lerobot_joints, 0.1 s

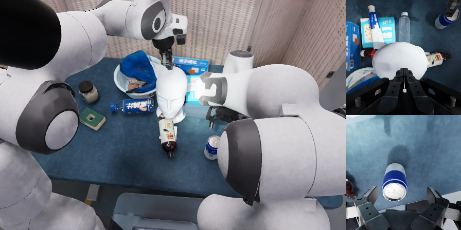R joints -21 -5 23 -145 3 125 -27, 386 -236 160, -25 0 -97, -30 -95 8, 85. L joints -10 8 -13 -106 -8 117 26, 556 -14 323, 0 -17 -99, -100 0 0, 1. Camera -100 -71 996, 54 4 -84, 7 -100 0
{"right_j1.pos": -20.7, "right_j2.pos": -5.4, "right_j3.pos": 22.9, "right_j4.pos": -144.9, "right_j5.pos": 2.9, "right_j6.pos": 125.3, "right_j7.pos": -27.2, "right_grip.pos": 100, "left_j1.pos": -10.3, "left_j2.pos": 8.4, "left_j3.pos": -12.5, "left_j4.pos": -105.8, "left_j5.pos": -8.2, "left_j6.pos": 117.4, "left_j7.pos": 25.7, "left_grip.pos": 1}

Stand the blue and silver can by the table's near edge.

{"right_j1.pos": -19.8, "right_j2.pos": -6.1, "right_j3.pos": 22.1, "right_j4.pos": -147.0, "right_j5.pos": 10.3, "right_j6.pos": 125.1, "right_j7.pos": -30.4, "right_grip.pos": 100, "left_j1.pos": -10.3, "left_j2.pos": 8.7, "left_j3.pos": -12.6, "left_j4.pos": -105.2, "left_j5.pos": -8.3, "left_j6.pos": 117.3, "left_j7.pos": 25.6, "left_grip.pos": 0}
